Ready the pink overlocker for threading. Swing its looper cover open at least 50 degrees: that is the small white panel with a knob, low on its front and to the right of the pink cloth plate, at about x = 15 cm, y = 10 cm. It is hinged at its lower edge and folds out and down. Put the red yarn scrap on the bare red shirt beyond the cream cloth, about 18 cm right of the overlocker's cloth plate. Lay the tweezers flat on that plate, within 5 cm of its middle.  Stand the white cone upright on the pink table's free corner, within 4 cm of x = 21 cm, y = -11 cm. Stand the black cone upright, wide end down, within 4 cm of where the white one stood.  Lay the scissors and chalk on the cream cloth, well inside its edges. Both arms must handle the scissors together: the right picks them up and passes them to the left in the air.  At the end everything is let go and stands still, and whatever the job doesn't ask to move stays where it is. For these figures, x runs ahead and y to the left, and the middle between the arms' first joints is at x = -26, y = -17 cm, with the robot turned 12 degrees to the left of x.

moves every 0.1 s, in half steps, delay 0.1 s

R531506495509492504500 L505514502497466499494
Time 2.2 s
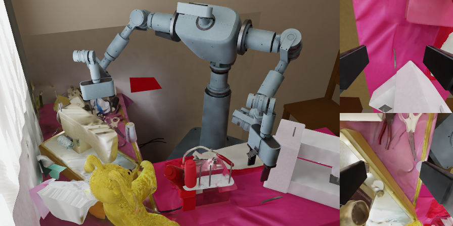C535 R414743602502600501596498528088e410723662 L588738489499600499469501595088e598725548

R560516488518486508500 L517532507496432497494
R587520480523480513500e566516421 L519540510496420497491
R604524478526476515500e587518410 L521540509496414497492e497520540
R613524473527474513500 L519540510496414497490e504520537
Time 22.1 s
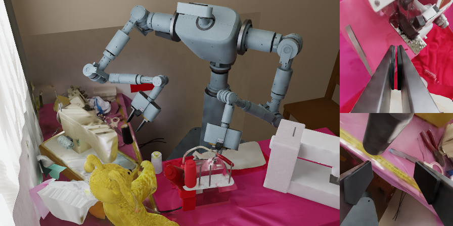C535 R449772612446584490426459553067e406708643 L552762522478586454409500542002e634744588

R442512540543438479500e389392542 Le494500515
R431502537532442471500 Le492500515
R433500536524446464500
R429498536521448464500
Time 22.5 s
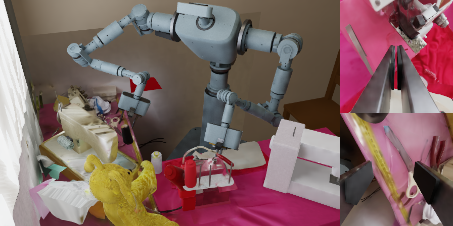C535 R437775621472596495405471492066e384684658 L552762522478586455410500543002e634744589

R429498536521450464500e435376637
R437500532518460470500e465408603
R447500524516470475500
R470498512509484488500
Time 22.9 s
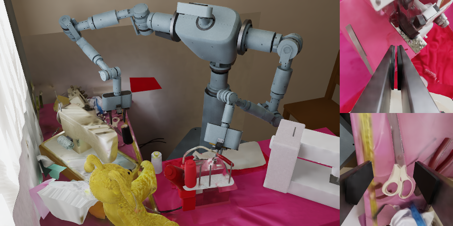C535 R426775628497600505410500456066e373665680 L552762522478587455410500543002e634744589

R489498501
hold
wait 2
R498522501 L500480513
R498542501 L501460527500496500498
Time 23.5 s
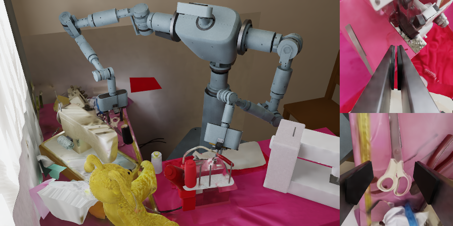C535 R425776627498600505410500456066e372663683 L553761524479587455409500542002e631743591

R497540504 L467488548501484502498
R499534503 L436524566501474502498
R499522503 L421546563500476500498
R501510502 L416556550500480500498
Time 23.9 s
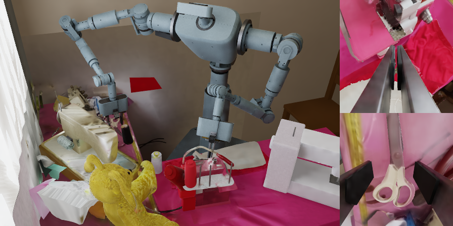C535 R424783628498600505410501456066e373666682 L541763535486586452404499527002e622743596

R500506500 L419560539500482500498e448490496
R501506502 L420562532500484500498e447490478
R500506500 L447552506499492498498
R498506501 L474542489
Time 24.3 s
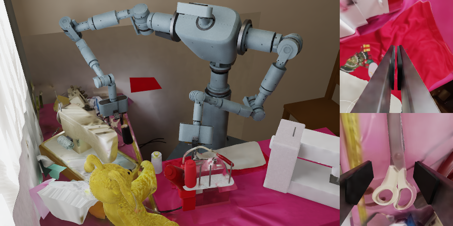C535 R425784628498600505410501456066e373666681 L527775541491587451401499517002e613741597

R499502503499498498462e498490496 L493530490e502502462
R501500502499498498462e497488495 L500520496e508502457
R497500499500500500480 L500508496
R500500500500500500487
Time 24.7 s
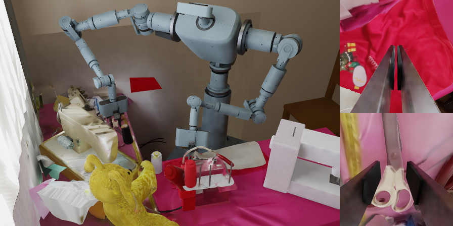C535 R424785628499600505411501455041e373666681 L525781540491587451401499516002e613741592

R500500500500500500487 L500500500500498500516
R500500500500500500487 L500500500500498500516
L499500498500500500506
hold
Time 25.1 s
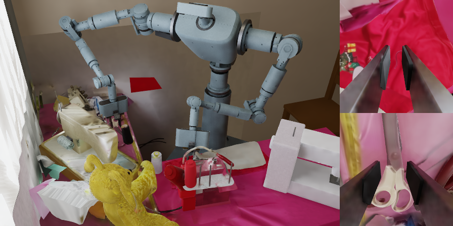C535 R424785628499600505411501455041e373665681 L525781540492587451401499515018e613741592

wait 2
L501484506
L504466512500498500500
L513464482497474506500
L521466450492452511500e474492469
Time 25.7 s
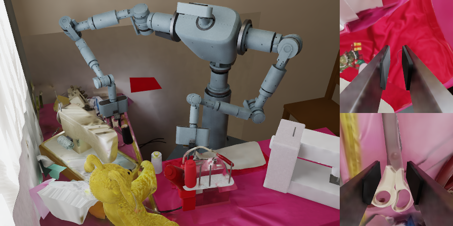C535 R424785628499600505411501455041e373665681 L526776539494586449400497506018e610740591

L516474450493458508500e476492456
L511482453492470507500
L506492477496484505500
L500498496
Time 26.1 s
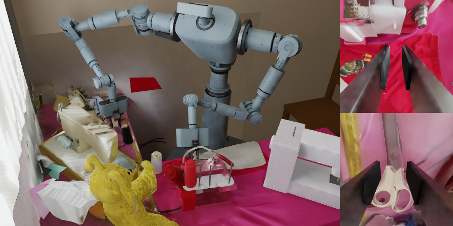C535 R424785628499600505411501455041e373665681 L529772530503584445402492482018e607739587

Le501500488
Le501500488
hold
hold
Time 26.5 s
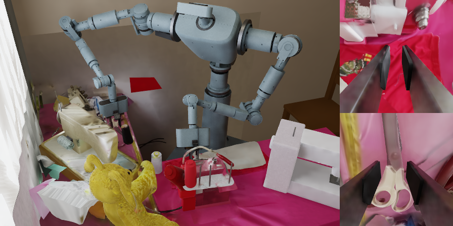C535 R424785628499600505411501455041e373665681 L529772530503584445402492482018e606739586

hold
L502502487508496502500
L505506472516492505500
L504506466519490506500e494492451
L504504466519492506500e497490440
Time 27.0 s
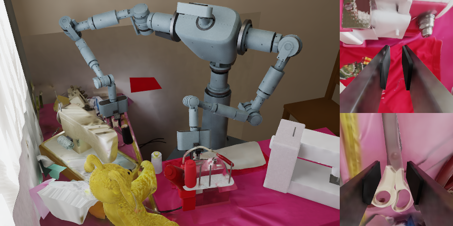C535 R424785628499600505411501455041e373665681 L529773526503589455403491477018e605738582

L504500466511494503500
L504500478505496502500
L503500485
L501500490503500501500e513496461
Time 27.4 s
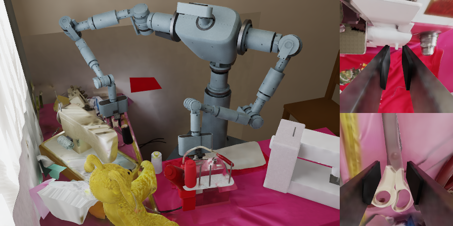C535 R424785628499600505411501455041e373665681 L531773521503592460404491473018e605737576

L502500495503500501482e512496464
L503500494500500500482
hold
hold
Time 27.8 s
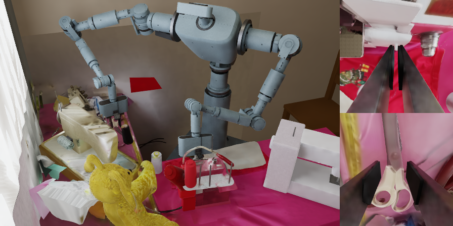C535 R424785628499600505411501455041e373665681 L531774521502593462404492474005e606737572

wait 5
L499502503487500498504
L499502507475500495500
L498506513463502490500
L498510513455502488500e512504505
L499512514453502489500e507502501
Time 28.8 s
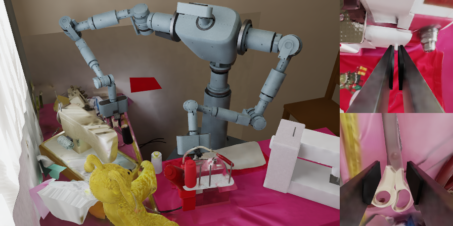C535 R424785628499600505411501455041e373665681 L530775522507578438404489475005e608738575

L498514513452504487500
L498516513454502486500
L498516513454502486500
L499516510452502487500
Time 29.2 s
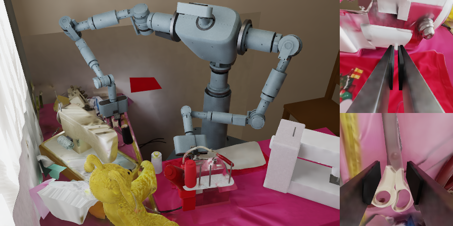C535 R424785628499600505411501455041e373665681 L530777524512550414403488479005e606737577

L499518507453502489500
L498516505463502490500
L497512504472500490500
L499506503485500494500
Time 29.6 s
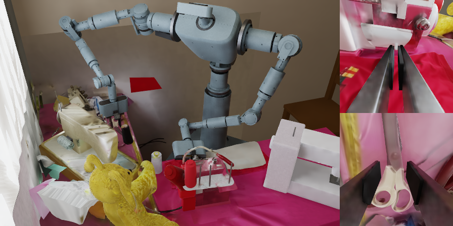C535 R424785628499600505411501455041e373665681 L530779525514523404402488483005e601736582

hold
hold
hold
hold
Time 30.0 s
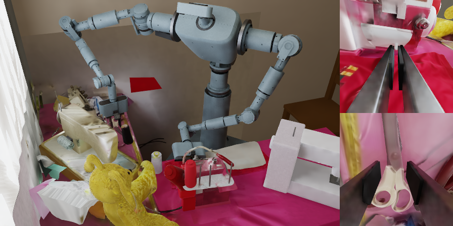C535 R424785628499600505411501455041e373665681 L530779525515519403402488483005e598736584

L500502500501500497514
L500502500501500497509
hold
hold
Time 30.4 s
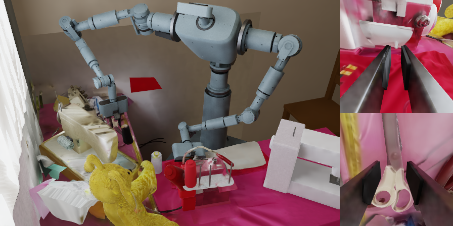C535 R424785628499600505411501455041e373665681 L530780525514519403402489483014e598736584

hold
hold
hold
L498492508505496488500
